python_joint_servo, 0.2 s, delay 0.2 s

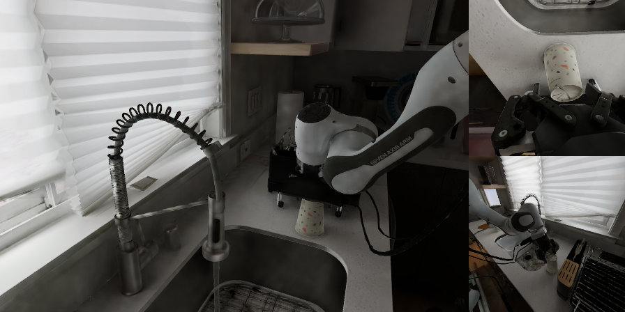R joints -34 -3 8 -135 -38 140 92, 461 -303 101, 1 -47 -88, 100 0 2, 84. Camera 321 529 557, 41 -84 -36, -90 -44 0
arm.servo_j([-0.593, -0.051, 0.132, -2.348, -0.668, 2.449, 1.605])
arm.gripper.move(0.084)

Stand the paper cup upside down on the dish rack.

arm.servo_j([-0.637, 0.062, 0.043, -2.101, 0.035, 2.183, 0.910])
